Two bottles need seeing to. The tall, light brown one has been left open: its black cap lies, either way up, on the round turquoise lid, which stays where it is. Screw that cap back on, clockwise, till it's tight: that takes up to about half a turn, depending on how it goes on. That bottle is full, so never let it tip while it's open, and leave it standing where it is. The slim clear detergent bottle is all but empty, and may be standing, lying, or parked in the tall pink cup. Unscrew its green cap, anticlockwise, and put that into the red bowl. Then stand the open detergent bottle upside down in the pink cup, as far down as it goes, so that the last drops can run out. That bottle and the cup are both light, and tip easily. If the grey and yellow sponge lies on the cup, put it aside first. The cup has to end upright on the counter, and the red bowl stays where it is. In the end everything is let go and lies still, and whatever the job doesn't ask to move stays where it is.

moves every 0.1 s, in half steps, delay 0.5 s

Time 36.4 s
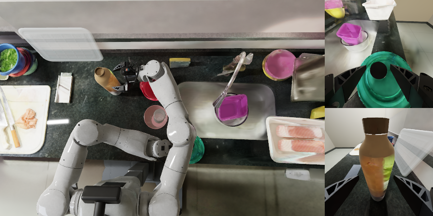C580 R439744334410543501501500600089e523699261 L544781248574567506508500400073e426701264

R490504501 L501506498e493524500
R490504501 L502506501
R492502502 L501506503
R492502502 L501504503
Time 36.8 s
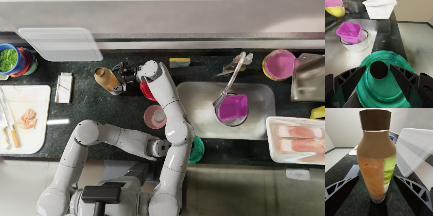C580 R436746334410543501501500600089e521700261 L544783248574567506509500400073e425704264

R493502500 L502504501
R493502500 L503504499e496520500
R493500500 L501506498e493522500
R493502500 L500506500
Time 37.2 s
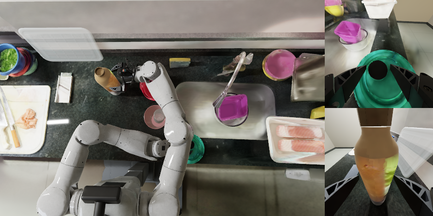C580 R435747334410543501501500600089e520701262 L544784248574567506508499400073e425707264

R493502503 L500504504
R493502503 L501504503
R493500500 L499506502
R493500500 L500506500e496518500
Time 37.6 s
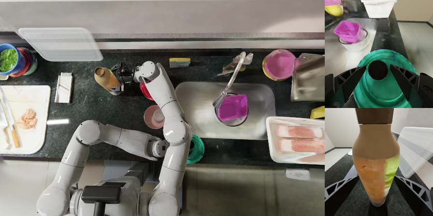C580 R433747334410543501501500600089e520701262 L545785248574567506508500400073e425709264

R491500499 L501504498e494520499
R493500500 L502504501
hold
hold
